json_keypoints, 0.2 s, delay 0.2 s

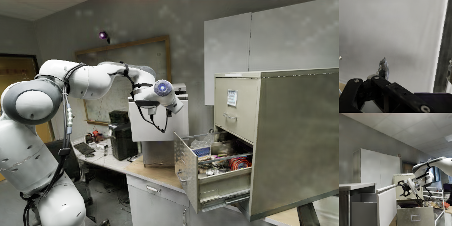R 633 -29 595, 81 44 -40, 34 21 92, 87. Camera -173 -562 784, 81 54 -23, 55 -84 -5
{"arm": {"points": [536.5, -81.4, 642.5, 615.2, -39.9, 545.8, 651.5, -17.8, 643.9]}}

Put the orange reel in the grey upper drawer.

{"arm": {"points": [523.5, -116.7, 710.4, 591.1, -103.1, 602.6, 633.7, -65.2, 670.8]}}
